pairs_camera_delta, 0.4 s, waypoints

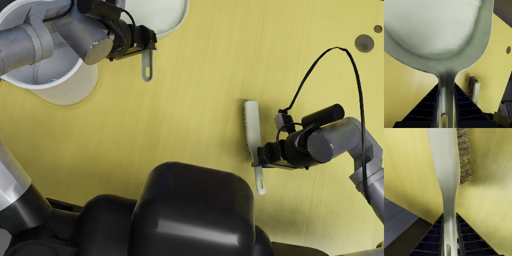R 173 97 1211, -49 20 85, 87 17 46, 22. L -103 -192 1109, 38 -8 92, 90 -19 -39, 26. Camera 1300, 0 -19 -98

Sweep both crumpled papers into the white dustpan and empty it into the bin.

R: position x=+0 y=+0 z=+0 rotation rx=-0.3 ry=+0.2 rz=+0.4 grip=-22 | L: position x=+65 y=+104 z=+70 rotation rx=-3.3 ry=+5.1 rz=+18.9 grip=-26
